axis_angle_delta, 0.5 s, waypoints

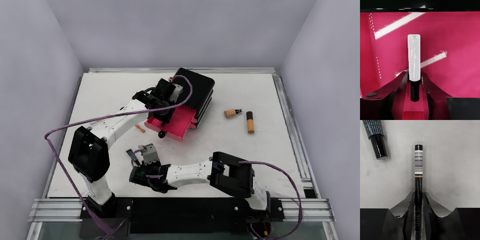R 155 132 19, 64 28 -72, 37 -93 -3, 10. L 352 70 150, 45 -23 -86, -46 -89 0, 23. Camera -147 7 965, 51 0 -86, 0 -100 0

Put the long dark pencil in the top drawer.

right position: -0.1 -0.1 -0.2; rotation: -0.71 0.71 0.00 0.7; gripper: 0.0
left position: 0.4 1.1 6.2; rotation: -0.43 -0.12 0.90 7.7; gripper: 2.3
